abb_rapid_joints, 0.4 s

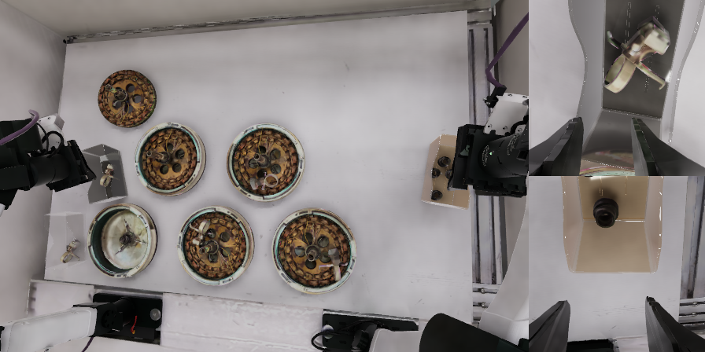R joints -25 117 106 -77 -1 -16, 327 -455 127, 2 0 -100, -15 -99 -1, 45. L joints 4 101 79 -52 -16 -10, 345 369 101, 24 29 -93, 32 -93 -20, 28. Camera 292 -197 698, 9 19 -98, 2 -98 -19
T_ROB_R: MoveAbsJ [-24.8,116.8,106.0,-77.1,-1.3,-15.6], vmax, fine, tool0;
T_ROB_R: g_MoveTo 45.4;
T_ROB_L: MoveAbsJ [4.5,100.6,79.0,-52.2,-16.3,-10.3], vmax, fine, tool0;
T_ROB_L: g_MoveTo 28.1;

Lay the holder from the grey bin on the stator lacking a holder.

T_ROB_R: g_MoveTo 46.3;
T_ROB_L: MoveAbsJ [4.2,96.3,73.2,-41.8,-9.6,13.5], vmax, fine, tool0;
T_ROB_L: g_MoveTo 27.5;
